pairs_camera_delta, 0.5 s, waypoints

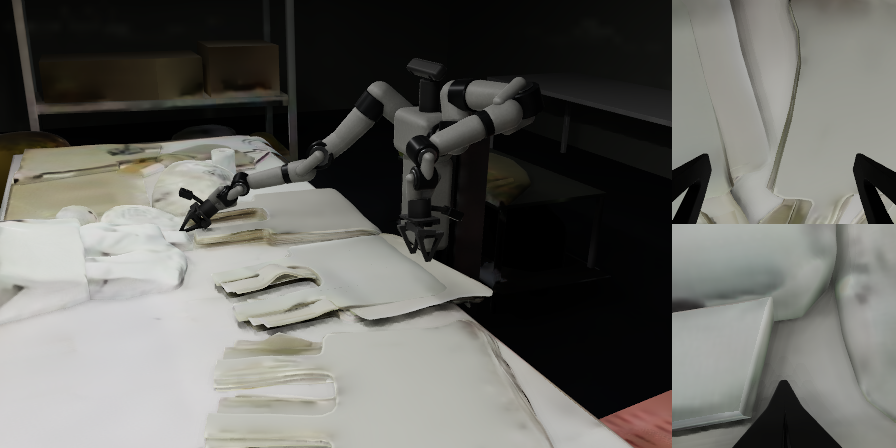R -507 20 2253, -77 64 1, -27 -33 90, 0. L 205 70 1655, 4 98 18, 28 17 -94, 89. Camera 820, 0 -94 -34

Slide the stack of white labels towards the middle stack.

R: position x=+0 y=-1 z=-17 rotation rx=-0.4 ry=-1.0 rz=+0.5 | L: position x=+0 y=+0 z=+0 rotation rx=+0.0 ry=-0.1 rz=+0.0 grip=+1
